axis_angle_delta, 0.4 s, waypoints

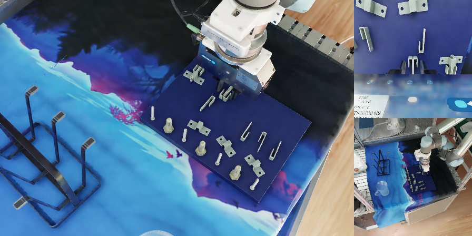R 268 187 40, 0 0 -100, 11 -99 0, 29. Camera 704 390 725, -39 -30 -87, -68 73 5

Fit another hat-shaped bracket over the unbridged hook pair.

position: 2.8 0.2 1.4; rotation: 0.01 -0.02 1.00 2.1; gripper: 1.9
